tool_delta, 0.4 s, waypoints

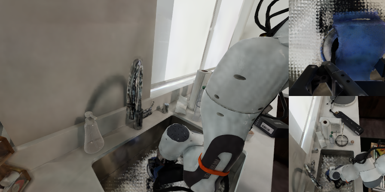R 107 590 394, -5 96 28, -98 0 -17, 65. Camera 434, 2 42 91, 100 -5 0

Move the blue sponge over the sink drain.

R501503501499500500466
